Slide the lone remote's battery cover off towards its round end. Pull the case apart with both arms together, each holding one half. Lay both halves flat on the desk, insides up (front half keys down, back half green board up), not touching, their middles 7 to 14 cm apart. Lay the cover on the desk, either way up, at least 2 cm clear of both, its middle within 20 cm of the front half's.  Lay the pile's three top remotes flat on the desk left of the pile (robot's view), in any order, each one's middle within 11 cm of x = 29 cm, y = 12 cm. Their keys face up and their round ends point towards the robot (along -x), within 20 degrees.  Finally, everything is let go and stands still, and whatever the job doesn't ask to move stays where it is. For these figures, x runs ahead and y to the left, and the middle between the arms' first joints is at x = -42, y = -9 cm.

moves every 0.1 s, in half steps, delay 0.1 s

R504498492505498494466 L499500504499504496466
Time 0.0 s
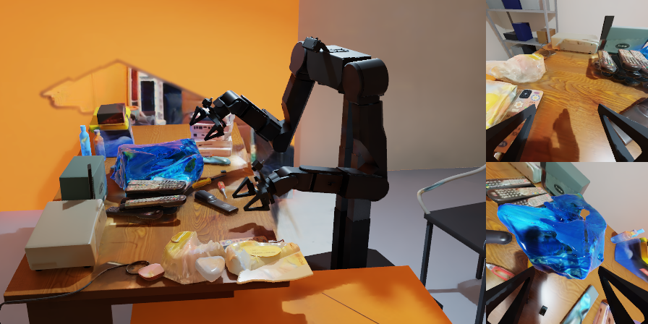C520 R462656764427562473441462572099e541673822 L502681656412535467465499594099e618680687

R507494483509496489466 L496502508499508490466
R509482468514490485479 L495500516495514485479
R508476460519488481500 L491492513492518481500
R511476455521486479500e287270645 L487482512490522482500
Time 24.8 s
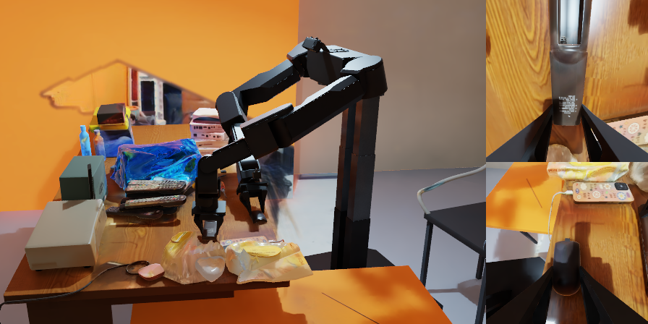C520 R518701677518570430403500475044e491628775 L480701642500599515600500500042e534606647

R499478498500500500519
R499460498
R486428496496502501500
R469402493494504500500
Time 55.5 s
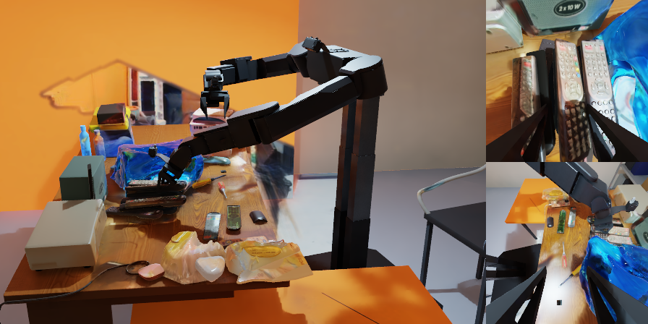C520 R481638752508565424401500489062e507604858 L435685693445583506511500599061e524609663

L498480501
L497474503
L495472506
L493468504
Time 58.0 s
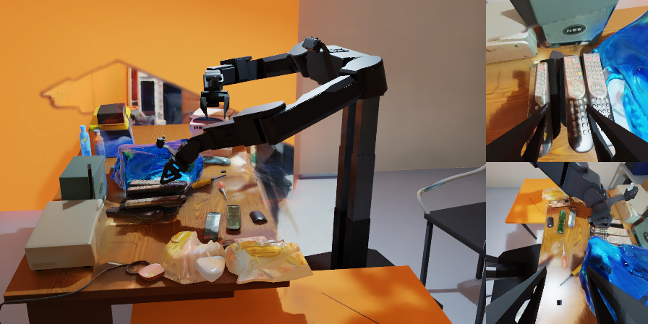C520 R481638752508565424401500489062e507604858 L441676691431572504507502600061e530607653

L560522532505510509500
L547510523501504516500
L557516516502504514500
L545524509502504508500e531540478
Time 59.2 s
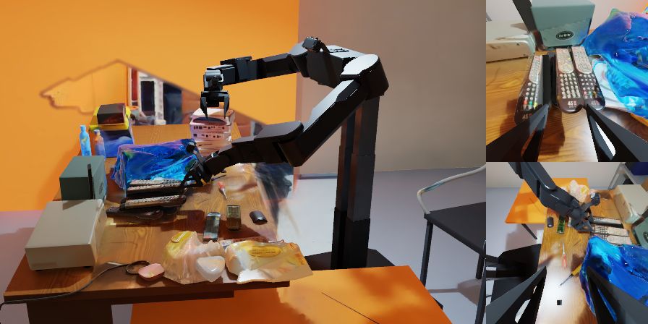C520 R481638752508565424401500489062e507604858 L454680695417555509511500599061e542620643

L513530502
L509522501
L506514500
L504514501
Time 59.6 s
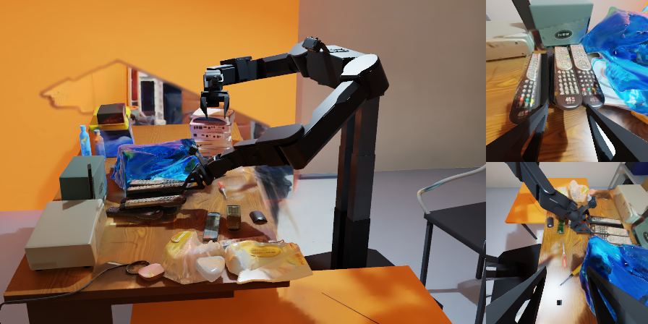C520 R481638752508565424401500489062e507604858 L455682695417554510512500599061e542622643

L504514501
L504514501
L506514500
L503510501
L500506500
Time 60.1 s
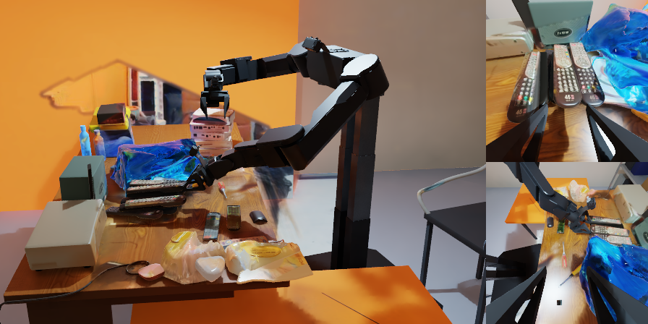C520 R481638752508565424401500489062e507604858 L456684696417555510512500599061e543623643

hold
hold
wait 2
L494498506499500498494
L485494507501498497494
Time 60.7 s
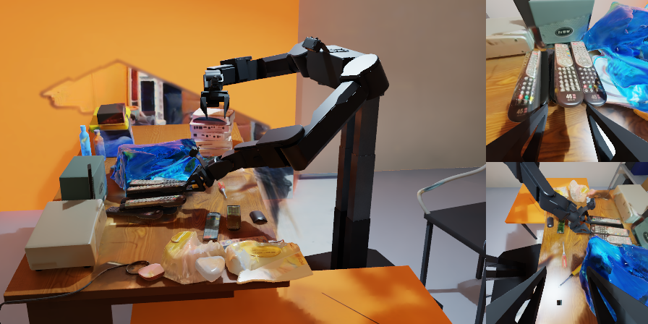C520 R481638752508565424401500489062e507604858 L456684695417555509511501599059e542623643

L477490507
L473488515502498499500
L479488513
L483484505
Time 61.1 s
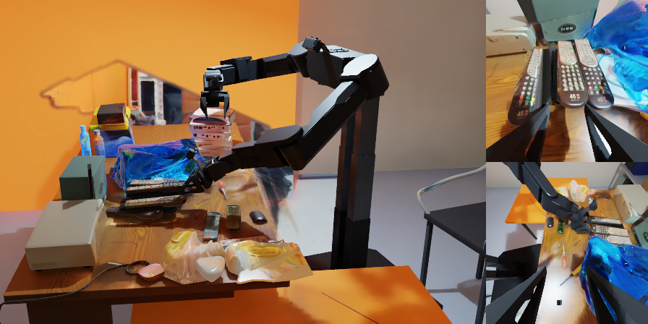C520 R481638752508565424401500489062e507604858 L454686694418557507509501600055e542623644

L486484494501498504500
L488482487
L490484486501496502500
L490486488
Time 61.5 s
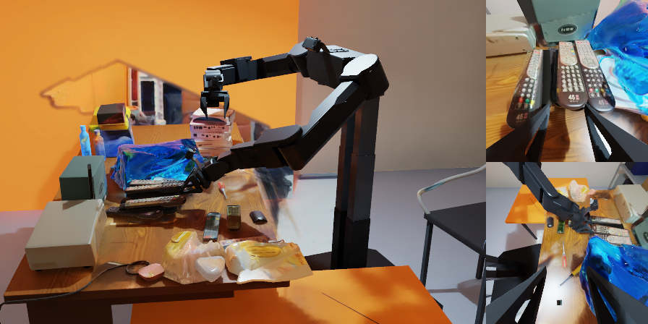C520 R481638752508565424401500489062e507604858 L453686694418556507509501600055e541623645

L486486496
L481486500
L477486501501496502500
L474484504
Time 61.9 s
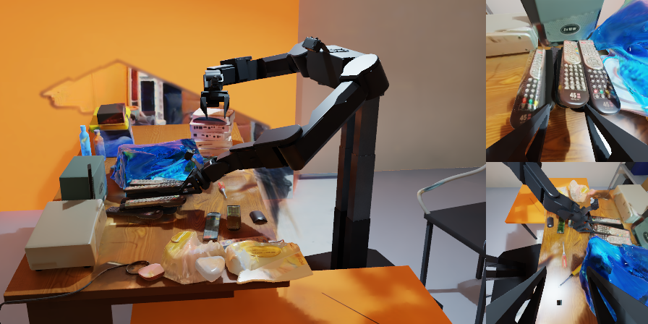C520 R481638752508565424401500489062e507604858 L452686691418557505507501600055e541623645

L474484516
L473482515
L472482511
L473480508
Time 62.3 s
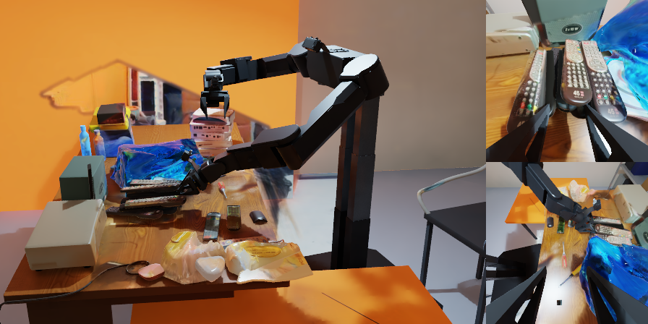C520 R481638752508565424401500489062e507604858 L450687692418557504506502600055e540623647

L480480510
L485478511
L487480512
L487480512
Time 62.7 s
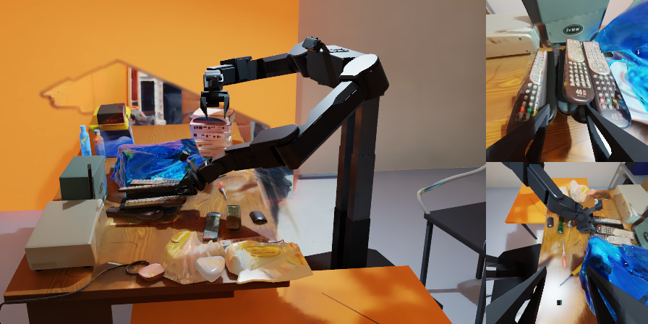C520 R481638752508565424401500489062e507604858 L448687691418557504506502600055e539623648

L487480512
L488482510
L495490506
hold
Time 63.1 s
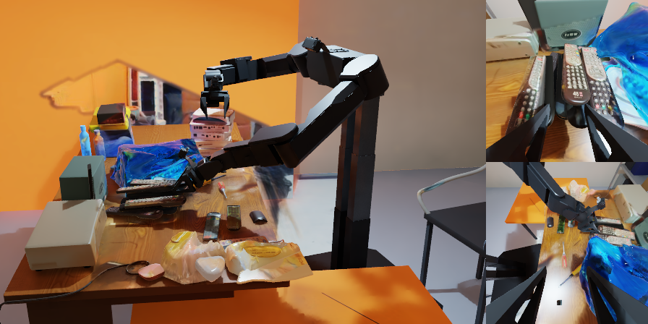C520 R481638752508565424401500489062e507604858 L447684693417556505506501600055e538622648

hold
hold
L506496505502500499507
L511494509502500499507
L510490514500500500505
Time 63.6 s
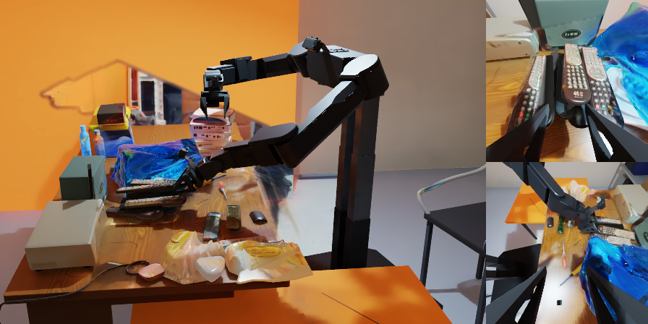C520 R481638752508565424401500489062e507604858 L447684692417556504505501600061e538622648

L508490519
L506490519
L500492521
L496494526
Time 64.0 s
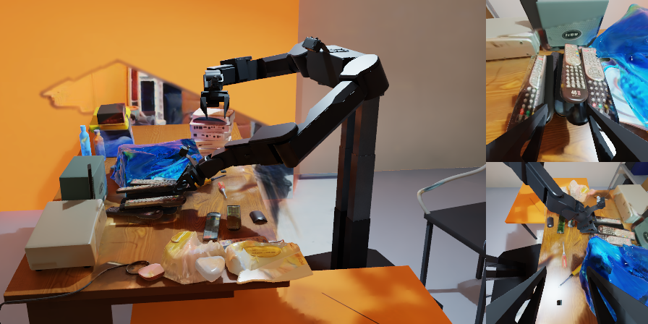C520 R481638752508565424401500489062e507604858 L448683694417556503504501600062e538622648

L496496520
L497498509
hold
hold
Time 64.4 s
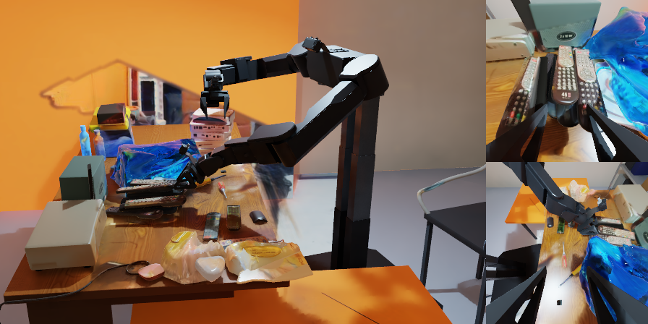C520 R481638752508565424401500489062e507604858 L447683697417556505506500600062e537622650

hold
L491498499
L483496499
L473496500
L471498501
L476500497
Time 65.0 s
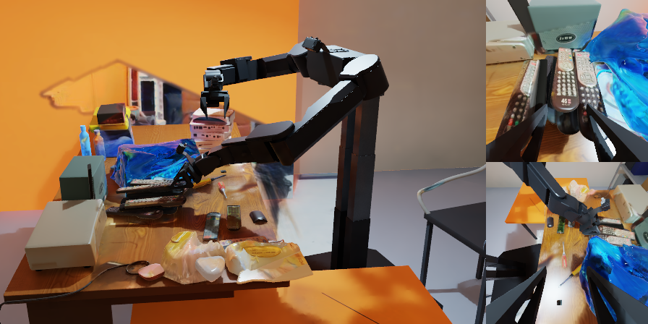C520 R481638752508565424401500489062e507604858 L444682698417556505507501600062e535622652

L479502494
L484502495
L482502495
L483500499
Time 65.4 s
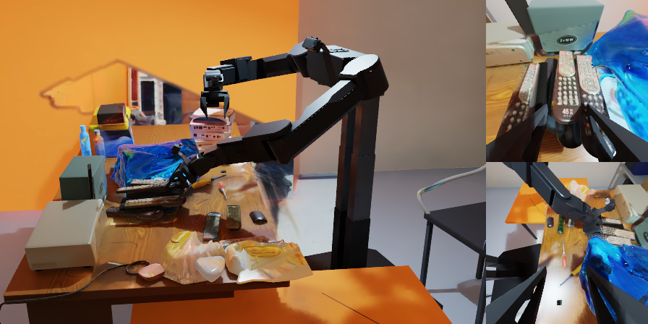C520 R481638752508565424401500489062e507604858 L440683697417556505506501600062e534621654

L486504496
L491506497
L494508495
L499508498
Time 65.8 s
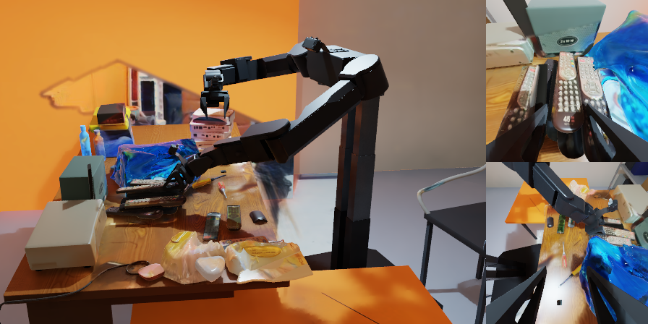C520 R481638752508565424401500489062e507604858 L438683696417556504506501600062e533621655

L500506500
L503506501
L503506501
L503506501
L503506501
L503506501
L503504501
hold
L500504500500500500463
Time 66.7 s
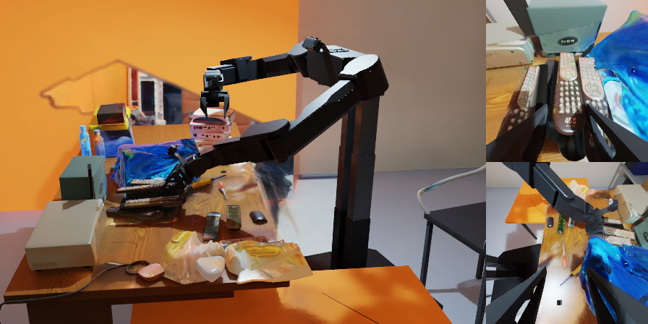C520 R481638752508565424401500489062e507604858 L438683696417556504506501600062e533621655

L500506500500500500463
L500506500500500500476
L502506499500500500479
L504508501500500500479
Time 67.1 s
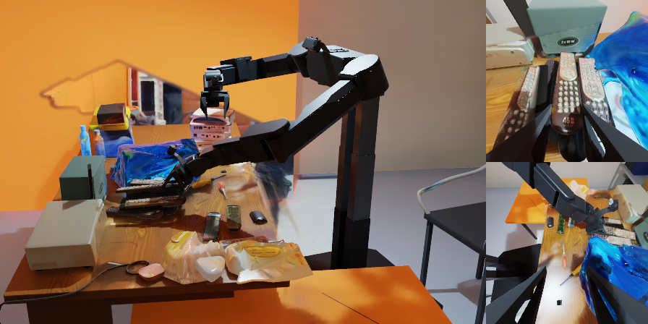C520 R481638752508565424401500489062e507604858 L438683696417555504506501600047e532621656

L504508501500500500479
L504508501
L504506501
L504506501
L503506501
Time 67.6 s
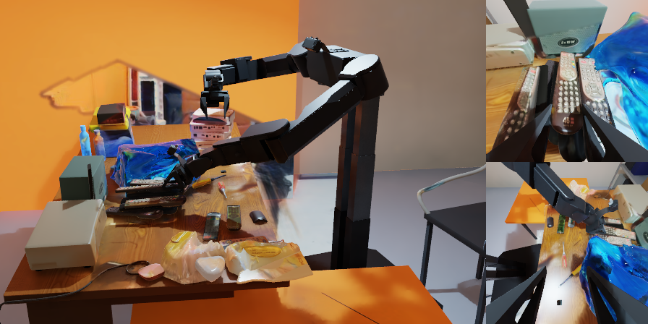C520 R481638752508565424401500489062e507604858 L437683696417555504506501600047e533621656

L503504501
L503506501
L503506501
L503506501
L502504499
L502504499
L502504499
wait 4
L501486497
L502470493
L501448477
L497424463
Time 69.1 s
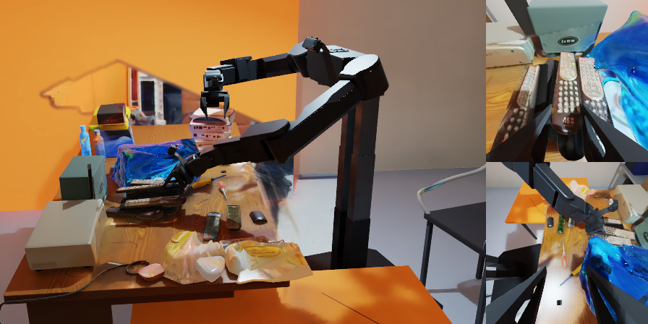C520 R481638752508565424401500489062e507604858 L439683697418557504505501600047e533621654

L503426434501496504490
L506432412500488508490
L505448427500488508490e531486453
L507456433500490508490e533494456
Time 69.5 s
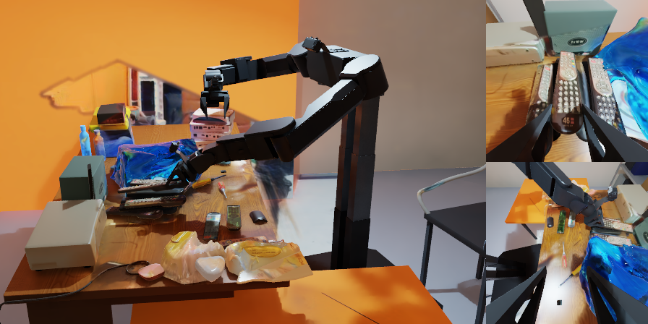C520 R481638752508565424401500489062e507604858 L442678685419559500501501600047e537618647

L510460436501490510490
L521476426502488506490
L520478410502484508490
L517474413503484510490
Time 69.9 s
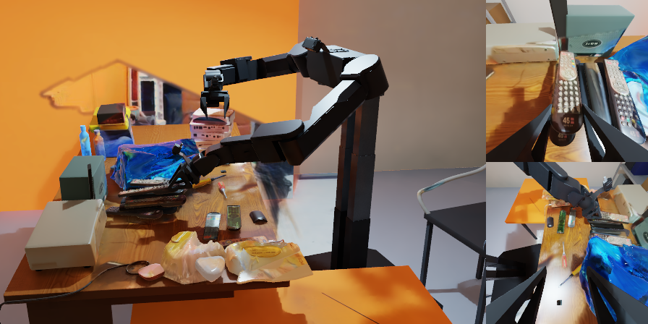C520 R481638752508565424401500489062e507604858 L445677676418557496495500600047e542618641

L518478421504486507490
L519480421504486507490
L520478416503486510490e549506462
L519478419503486510490e548508464
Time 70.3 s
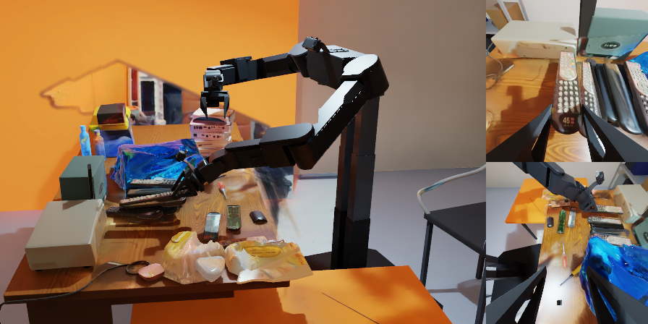C520 R481638752508565424401500489062e507604858 L450678661418556488484497599047e550620635

L520480416502486508490
L518476417504486507490
L516472416503484510490
L518482411501484510490
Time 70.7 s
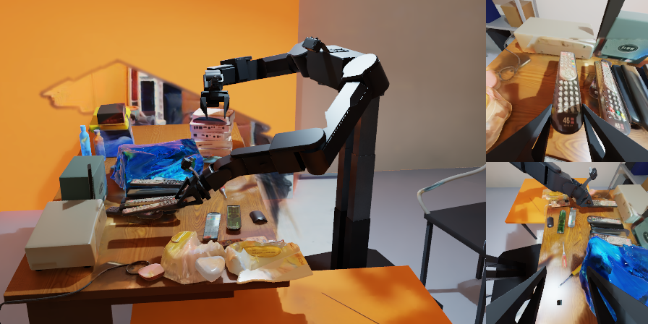C520 R481638752508565424401500489062e507604858 L454679648418554483476494597047e557622630

L520492410502484508490
L520494410502484506490
L514514422500486506490e529518491
L505530442498490507490e518528503
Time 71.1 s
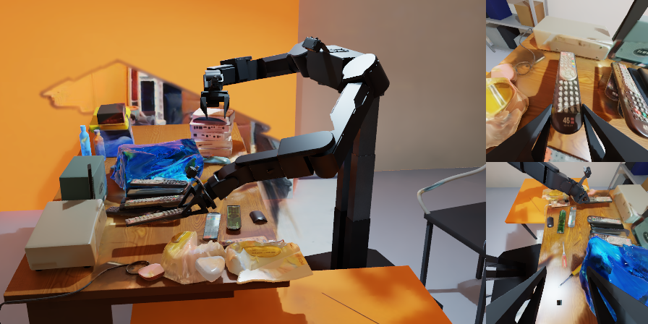C520 R481638752508565424401500489062e507604858 L458682639418553480471491595047e562624628

L504542459499492504490
L496518472499494504490
L482498491500496506490
L479496498500500506490
